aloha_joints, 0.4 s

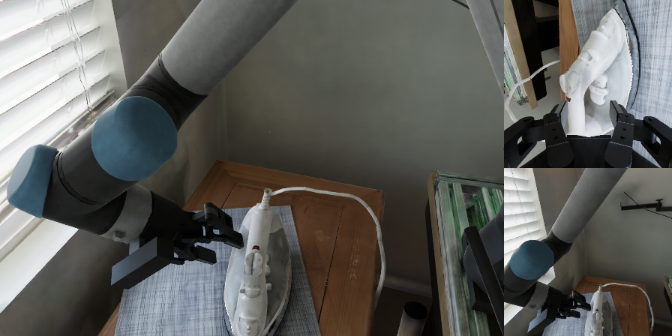R joints -176 -57 105 -98 -115 -95, 421 57 141, -56 -47 -68, 73 13 -68, 50. Camera 245 485 621, 23 -78 -58, -96 -28 0
[-3.072, -0.987, 1.837, -1.714, -2.015, -1.657, 0.59]

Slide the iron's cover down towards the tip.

[-3.066, -1.098, 1.884, -1.756, -1.949, -1.654, 0.60]
